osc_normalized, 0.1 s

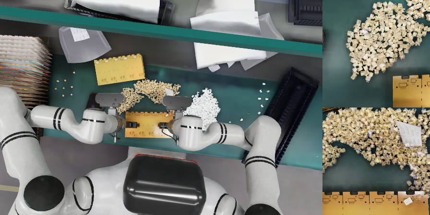R 174 -25 47, -1 15 -99, 9 -98 -15, 49. L 155 132 49, -3 -16 -99, 9 -98 15, 48. Camera 200 9 893, 5 0 -100, 12 -99 0

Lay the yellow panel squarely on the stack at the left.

[0.072, 0.049, 0.017, 0.005, -0.018, 0.016, -0.45, 0.071, 0.048, 0.018, 0.000, -0.014, 0.007, -0.46]
